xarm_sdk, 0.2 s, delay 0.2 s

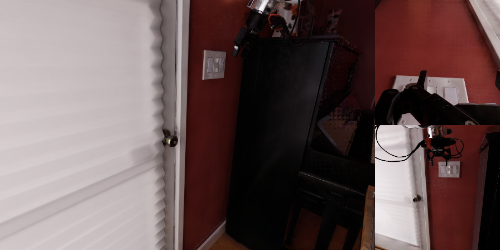R 592 -182 422, 41 6 -91, -12 99 2, 88. Camera 160 588 410, 63 -71 -31, -74 -68 3
arm.set_servo_cartesian([592.1, -181.9, 421.8, 179.0, 24.4, -173.5])
arm.set_gripper_position(850)

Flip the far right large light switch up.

arm.set_servo_cartesian([656.0, -192.3, 426.4, 179.8, 29.8, -173.6])
